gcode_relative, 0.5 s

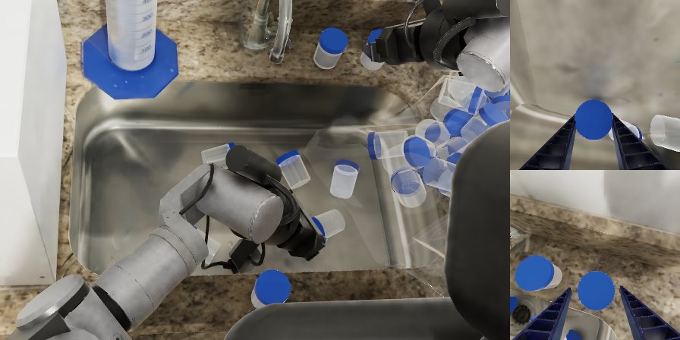R 590 -184 215, 62 19 -76, 30 -95 1, 65. L 341 -87 25, 11 -59 -80, 90 40 -17, 45. Camera 3 207 954, 43 -19 -88, -8 -98 17

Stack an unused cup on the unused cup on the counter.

T1 G91 G1 X-24.8 Y-6.9 Z30.6 A0.0 B0.0 C0.0 S66.0
T2 G91 G1 X-2.3 Y3.2 Z22.8 A-0.4 B-0.6 C-0.5 S31.9
